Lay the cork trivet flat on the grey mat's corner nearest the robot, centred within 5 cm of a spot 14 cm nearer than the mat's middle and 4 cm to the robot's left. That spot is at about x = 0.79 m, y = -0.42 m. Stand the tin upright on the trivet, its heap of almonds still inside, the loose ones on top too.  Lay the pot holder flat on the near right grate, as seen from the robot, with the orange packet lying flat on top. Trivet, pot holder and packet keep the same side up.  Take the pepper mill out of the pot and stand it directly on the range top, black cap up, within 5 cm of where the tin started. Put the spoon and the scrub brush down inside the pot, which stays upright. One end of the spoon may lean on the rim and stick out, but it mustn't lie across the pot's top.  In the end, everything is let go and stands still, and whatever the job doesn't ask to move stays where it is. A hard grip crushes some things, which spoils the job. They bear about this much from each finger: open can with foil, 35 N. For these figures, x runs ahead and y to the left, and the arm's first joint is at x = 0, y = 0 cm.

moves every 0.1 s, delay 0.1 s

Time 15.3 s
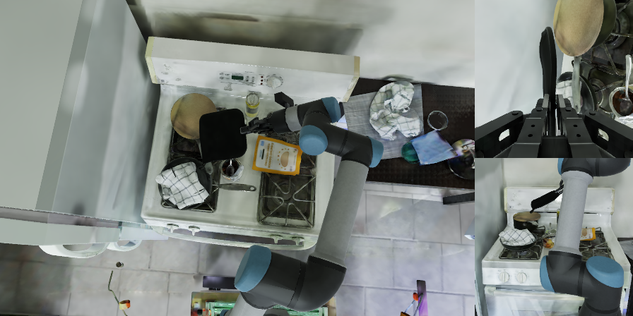C578 R505782332415553494553585504007

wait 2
R517505494
R562521475500501498493
R616540444499501497493
R609537447499501497493
R586529456
R605536430
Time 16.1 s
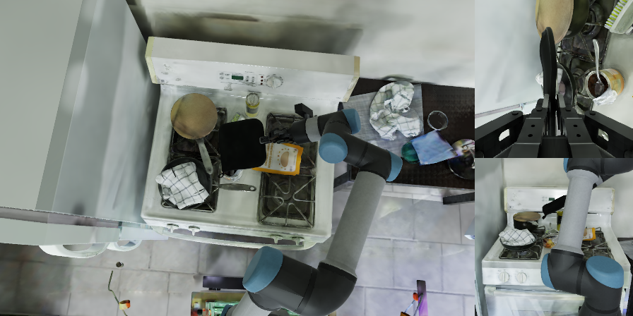C578 R528790322417555495555584503007

R580528444
R604537412500499501493
R580528428
R585530411500499503493
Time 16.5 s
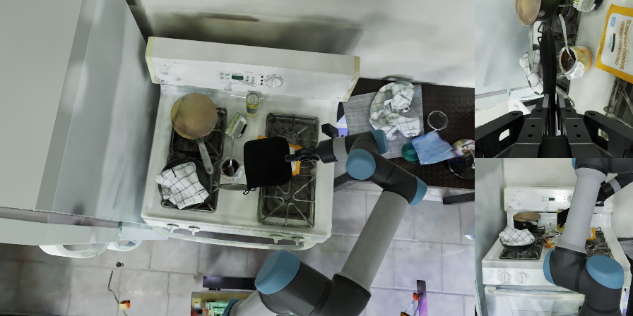C578 R550797306417555494555583503007

R570525419500499503493
R551518437
R532512457
R517506476
